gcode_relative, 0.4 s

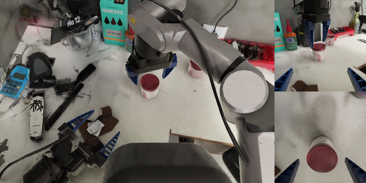R 483 -47 77, 2 1 -100, 26 -97 0, 79. L 331 82 95, 74 -67 0, -67 -74 1, 90. Camera -1 10 857, 49 -2 -87, -2 -100 1

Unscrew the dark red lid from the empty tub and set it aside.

T1 G91 G1 X0.0 Y-0.1 Z-10.4 A-0.5 B0.9 C-0.5 S19.5
T2 G91 G1 X0.0 Y0.0 Z0.0 A0.0 B0.0 C0.0 S88.6
